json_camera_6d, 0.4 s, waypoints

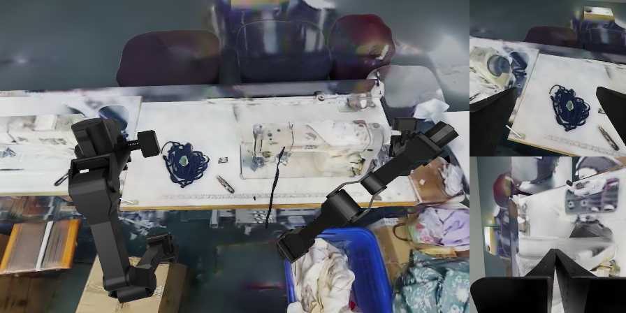R 551 -46 870, 25 -22 94, 3 97 22, 0. L -292 -45 673, -16 -42 89, 98 -20 8, 86. Camera 973, -2 -47 -88
{"right": {"position": [0.551, -0.046, 0.870], "rotation": [0.967, 0.030, -0.251, 0.027, 0.975, 0.222], "gripper": 0.000}, "left": {"position": [-0.292, -0.045, 0.673], "rotation": [-0.143, -0.886, -0.441, 0.977, -0.198, 0.081], "gripper": 0.086}}

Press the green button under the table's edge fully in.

{"right": {"position": [0.570, -0.013, 0.884], "rotation": [0.944, 0.186, -0.271, -0.108, 0.954, 0.280], "gripper": 0.000}, "left": {"position": [-0.292, -0.046, 0.674], "rotation": [-0.144, -0.886, -0.440, 0.977, -0.199, 0.081], "gripper": 0.086}}
